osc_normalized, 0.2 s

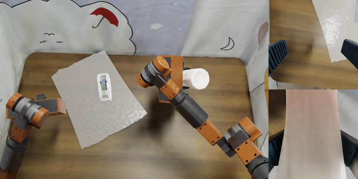R 518 -197 155, 40 -57 -72, 88 2 48, 60. L 361 301 157, 24 5 -97, 16 -99 -1, 88. Camera 59 -18 1055, 41 1 -91, 4 -100 0

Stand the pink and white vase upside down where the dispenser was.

[0.060, -0.229, -0.027, -0.192, 0.166, 0.110, 0.56, 0.000, 0.000, 0.000, 0.000, 0.000, 0.000, -1.00]
